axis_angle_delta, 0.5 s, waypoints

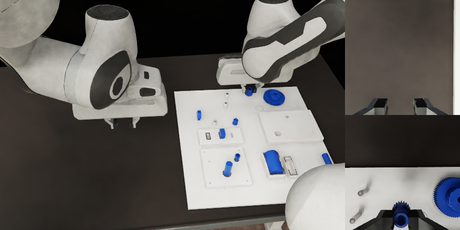R 554 -302 59, 1 -1 -100, -6 -100 1, 15. L 408 57 129, 0 0 -100, -6 -100 0, 27. Camera -98 27 708, 66 -11 -74, -14 -99 2

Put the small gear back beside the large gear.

right position: -3.0 -2.8 -0.8; rotation: 0.59 0.72 0.35 1.4; gripper: 0.0
left position: 0.0 0.0 0.0; rotation: -0.41 -0.91 0.08 0.2; gripper: 2.8
